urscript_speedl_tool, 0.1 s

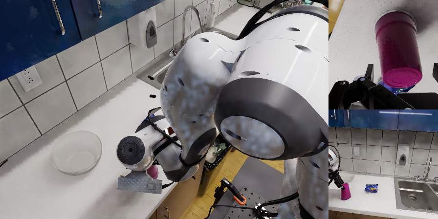R -68 771 477, 3 89 46, -100 -1 8, 86. Camera 881, 0 72 70, 100 0 0

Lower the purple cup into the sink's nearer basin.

speedl(in_tool([0.012, -0.002, 0.025, 0.00, -0.01, -0.03]), a=5)
rq_move(65)
